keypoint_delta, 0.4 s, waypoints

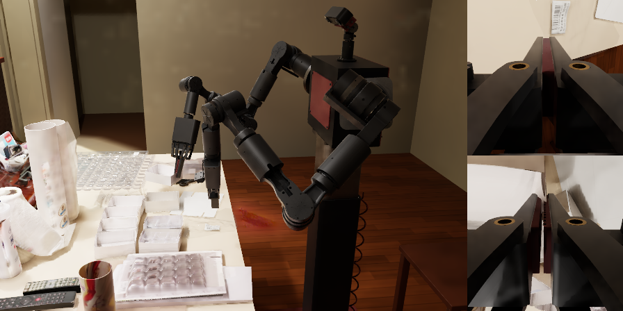R -218 650 1573, -19 91 -38, 90 0 -44, 2. L -57 603 1218, 1 90 43, 1 -43 90, 0. Camera 745, 0 34 94, 100 0 0

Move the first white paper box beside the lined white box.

R511500353544499479548500499 L500500500
